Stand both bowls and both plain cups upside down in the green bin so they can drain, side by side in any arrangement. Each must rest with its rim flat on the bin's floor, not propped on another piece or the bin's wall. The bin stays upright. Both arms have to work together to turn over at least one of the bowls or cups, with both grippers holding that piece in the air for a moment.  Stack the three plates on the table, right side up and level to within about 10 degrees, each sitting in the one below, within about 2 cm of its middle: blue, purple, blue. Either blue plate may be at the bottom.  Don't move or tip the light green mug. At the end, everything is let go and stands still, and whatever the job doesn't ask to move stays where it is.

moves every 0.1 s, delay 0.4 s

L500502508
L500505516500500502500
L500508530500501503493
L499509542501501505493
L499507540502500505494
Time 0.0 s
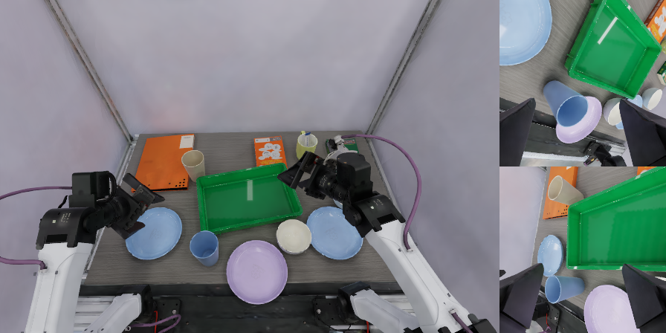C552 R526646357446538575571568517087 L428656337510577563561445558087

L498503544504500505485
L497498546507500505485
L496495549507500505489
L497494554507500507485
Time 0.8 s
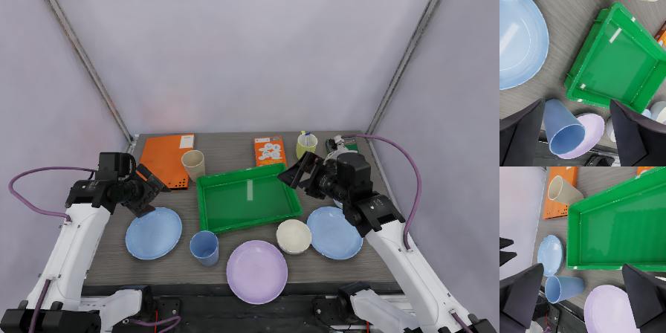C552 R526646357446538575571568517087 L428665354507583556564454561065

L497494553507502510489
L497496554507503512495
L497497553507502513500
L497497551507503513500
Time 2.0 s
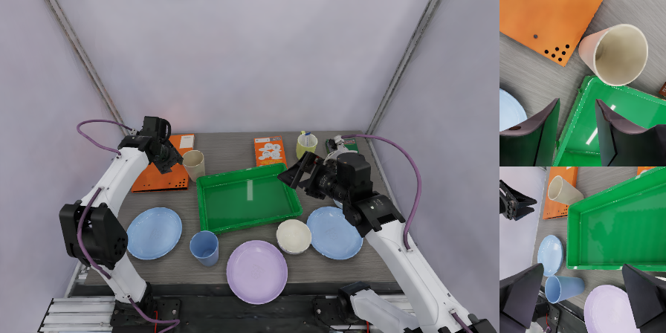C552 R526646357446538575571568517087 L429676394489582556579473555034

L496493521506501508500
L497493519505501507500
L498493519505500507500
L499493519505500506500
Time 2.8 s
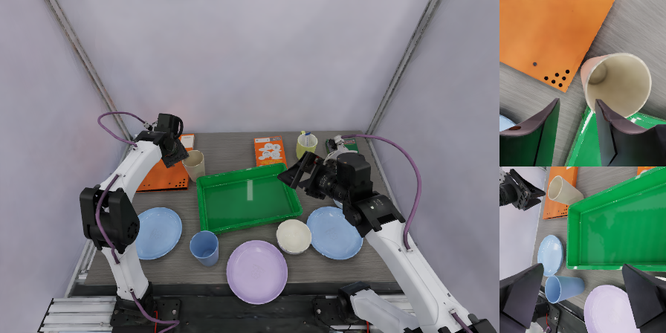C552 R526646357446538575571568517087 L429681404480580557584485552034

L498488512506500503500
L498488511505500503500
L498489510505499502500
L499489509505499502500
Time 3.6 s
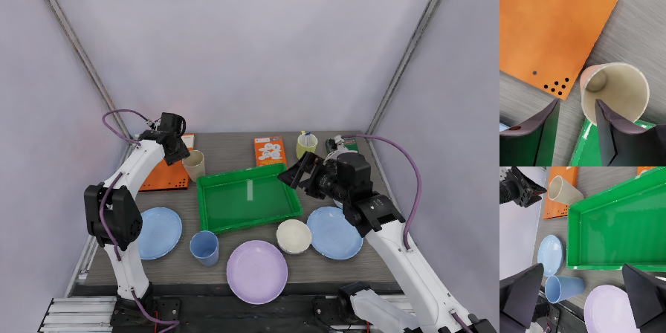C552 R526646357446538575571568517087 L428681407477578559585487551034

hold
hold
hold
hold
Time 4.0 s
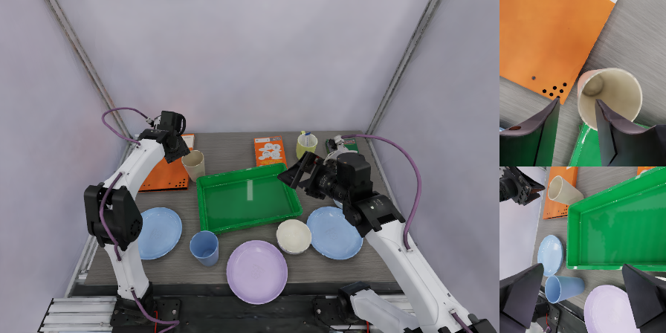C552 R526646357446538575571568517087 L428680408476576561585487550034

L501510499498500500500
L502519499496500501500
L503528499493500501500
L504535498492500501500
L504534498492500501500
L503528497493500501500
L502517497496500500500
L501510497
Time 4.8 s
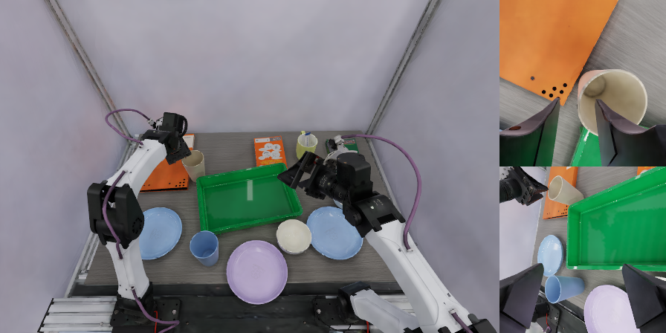C552 R526646357446538575571568517087 L429684409476578558586489551034

L500504497
L500503497
L500503496
L500503496
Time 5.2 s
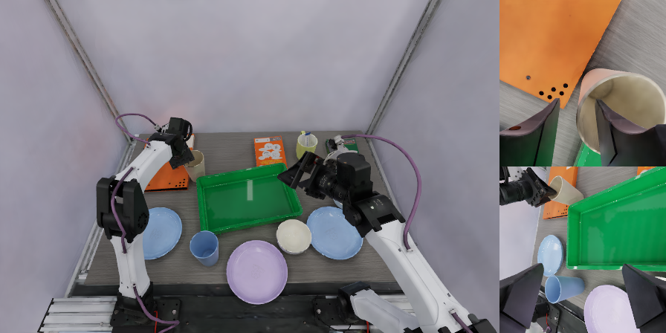C552 R526646357446538575571568517087 L429692409475581553586493551034

L500503496
L500503496
L500502496499499500465
L500500498499499500465
L501498499500499500478
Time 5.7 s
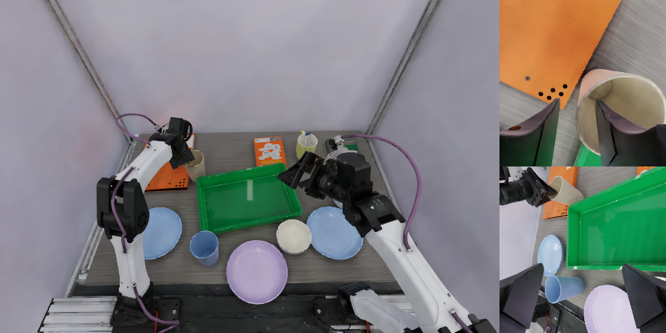C552 R526646357446538575571568517087 L429692409475581553586493551034

L500498499500499500494
L499499499500500500494
L499498499500500500494
L500496499
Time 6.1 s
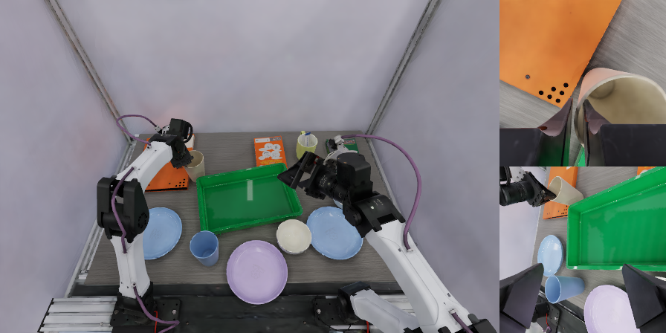C552 R526646357446538575571568517087 L430693408475581553586493551007

L501493500
L502486501
L504480503
R499500502500500501500 L506473507501500498494
R498501504499500503500 L507472511502501496494
R496502507499500506500 L508473515502502491494
R494503510498499508500 L509473518502504486494
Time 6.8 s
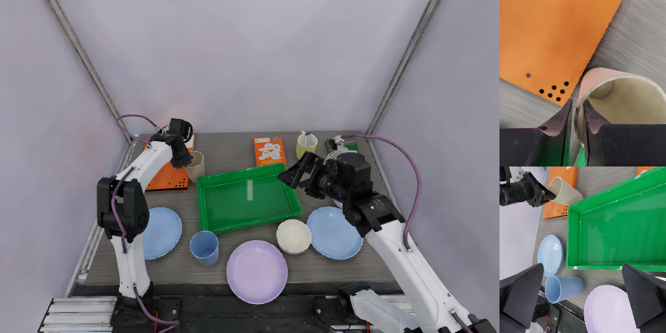C552 R526646357446538575571568517087 L430692408475582552586494551007

R492502514498499511500 L514473522503506480494
R491499516499499514500 L513473523504507476494
R490497517499499515500 L515478518505508473494
R489496516499498516500 L521482513505509472494
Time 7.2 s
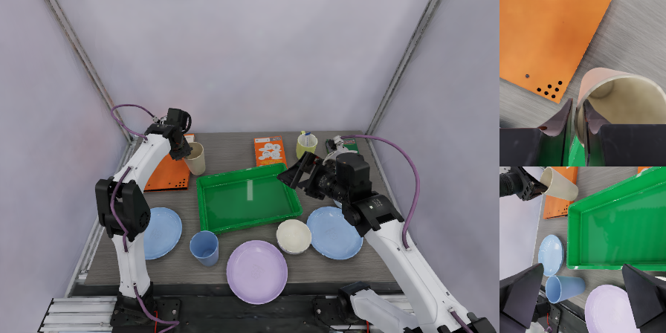C552 R525647358446538575571569516087 L432682411478580555586489549007

R489493517500498516500 L527487506506511471494
R489493516500498516500 L531485505508511470494
R489493516500498516500 L534484499510511469494
R490493516500498516500 L534473495514510468494
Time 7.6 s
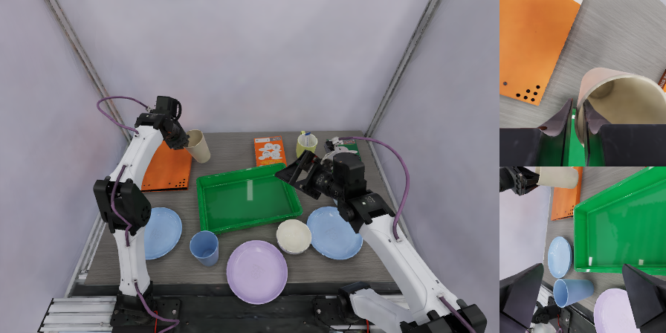C552 R524650362442536573563576512087 L434674417496580560585471545007

R490493516500498516500 L535463491518509468494
R491493515500499516500 L537457490520509468494
R491492515501499516500 L538458488521509468494
R491492514501499516500 L538463486520509468494
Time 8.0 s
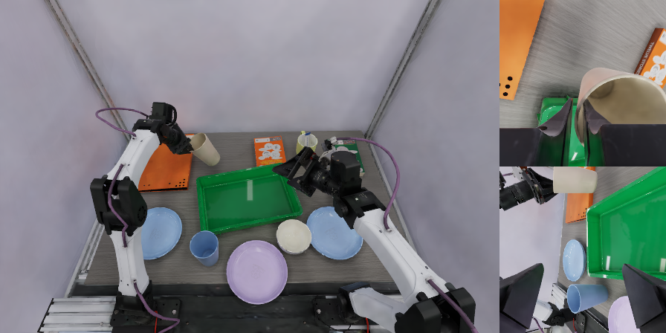C552 R521651367437530571551585509087 L441681414521580556577451541007

R492492515501499516500 L539467481519510468494
R492492515500498516500 L540467479519510468494
R493491515500498516500 L541463476520511468494
R493491514501498516500 L541460475520511468494
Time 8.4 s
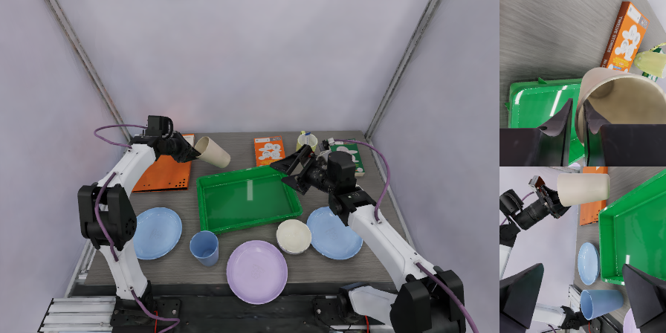C552 R518653370434525571541591506087 L449679408540569561565432534007

R493491513501499516500 L542456474521512469494
R493491513501499515500 L541454473521511469494
R496490509501499512500 L530455483519509476494
R496489509502499511500 L527453484518509477494
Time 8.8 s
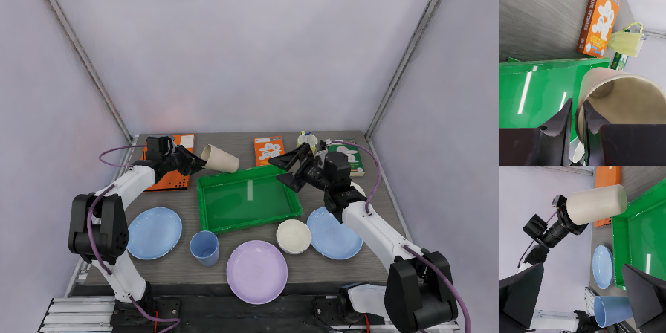C552 R516654375431519570529596503087 L457681399557553563546416529007

R496491507502499511500 L523451486518509479494
R496493507501499510500 L521457484516508481494
R496496507500498509500 L521462483514509482494
R496494505501498508500 L519464486513508484494
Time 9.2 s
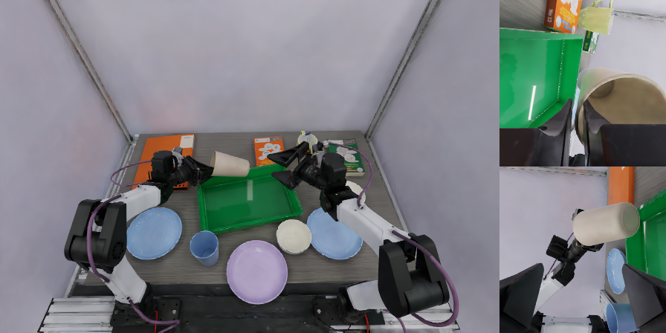C552 R514654378429512569517598501087 L467679391570533564526406520007

R496493504502498508500 L516467488513507486494
R497492503502499507500 L514474489511507488494
R498493502502499505500 L511482491508506491494
R498495502501499504500 L510487492507506492494
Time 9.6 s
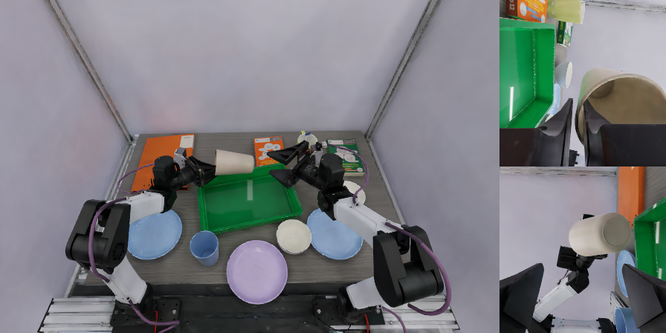C552 R513655381428507569509600499087 L472673388575517564512401512007

R498496502501499504500 L509489491506505493494
R497497502501499504500 L510490490506505492494
R497497502501499504500 L510491491506505493494
R498496501502499503500 L507492493506504495494
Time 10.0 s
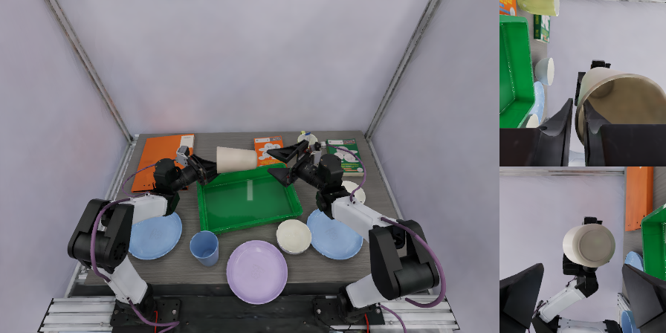C552 R513654382428504569504600499087 L476667387578505562502400505007

R499496501502499503500 L504493495505503496494
R499497500 L502493496505503498494
R499497500 L502494496504503498494
R499498499 L502495497504503499494
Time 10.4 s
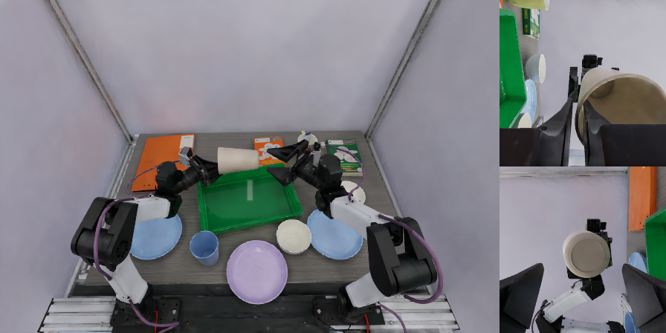C552 R513654383428502569502600498087 L478665385579499561496400504007

L502496497504503499494
L502498497503502499494
L501498498
hold
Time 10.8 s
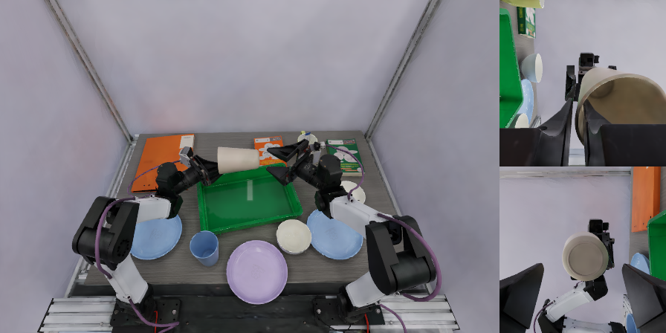C552 R512653383428500569500600499087 L478664385580497560494400502007

hold
hold
hold
hold
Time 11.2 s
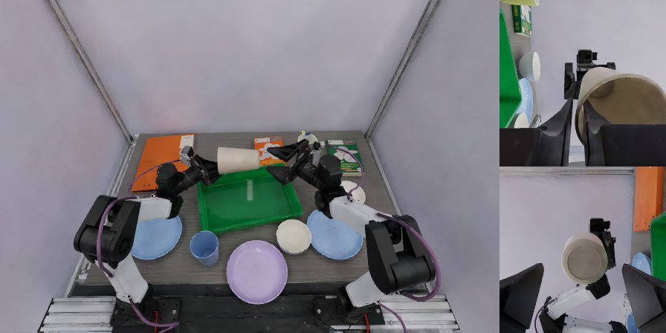C552 R512653383427499569499600500087 L479664384581494559493400499007

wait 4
R490501501500498499500
R480501501500495499500 L500501501
R468500501500492499500
R459494501501490500500
R462486502504491501500
R468484501504492501500
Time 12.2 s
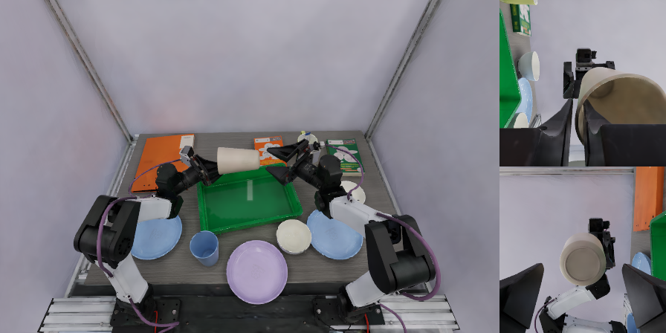C552 R512654383427500568499600500087 L479663384581494558493400499007

R478488501503494500500
R484487502504496500500
R490488501503497500500
R493488501503498500500
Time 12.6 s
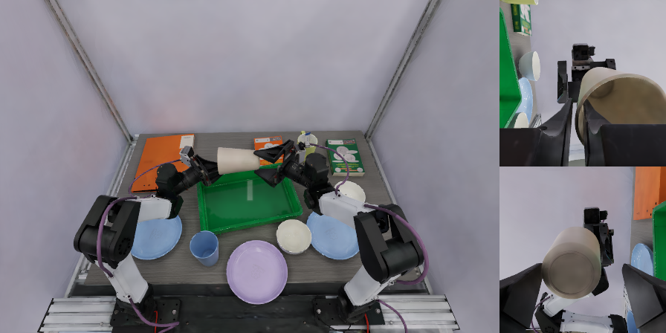C552 R501656383421502561500600497087 L479664384581494558493400499007

R495488501503499500460
R495488502503499500460
R495491501503499500460 L500498500
R495494500502499499460 L500496500
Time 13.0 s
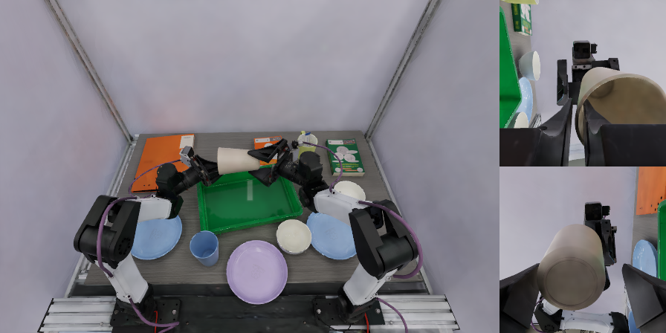C552 R497656383419501558500600497087 L479664384581494558493400500007

R496494500502499500460 L500496500
R496495500502499500460 L501497500
R497496499 L501498500
R497497499
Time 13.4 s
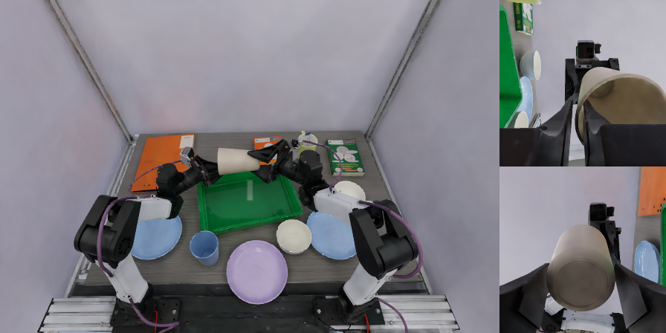C552 R497655383419500558499600498069 L479665384581495559493400501007

R497498498 L501499499501501501528
R498498499 L501499499501501501528
R498498499 L501499499501501501525
R505497503
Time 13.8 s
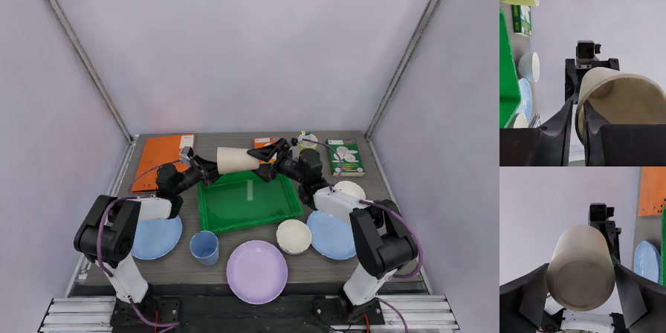C552 R497654384419500558500600499069 L478664384580494559493400500007

R508496505
R508495505
R507496504
R507496503 L493499501
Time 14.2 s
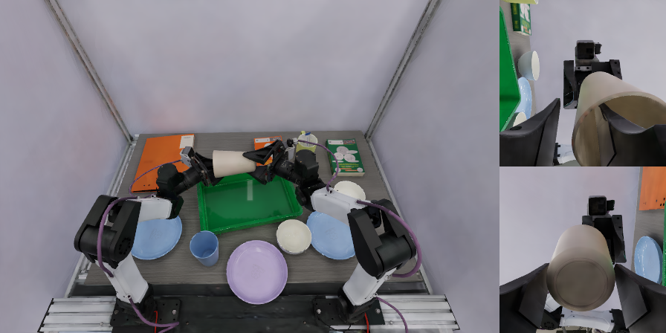C552 R493654381417501555500600499069 L479664384581494558493400500034

R505496501 L486500501
R507496499 L475500500
R509497498 L464500501
R509497498502499497490 L470501498499499502500
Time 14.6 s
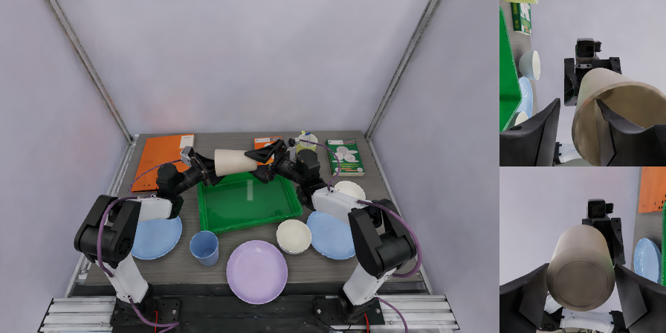C552 R495654383418501557500600499069 L479664383581494558493400499034

R509498497502498494490 L482501494499500504500
R510499498504496488490 L494502488499501508500
R511499499505494484490 L497506486498501511500
R513500501507493479490 L498511483497500515500
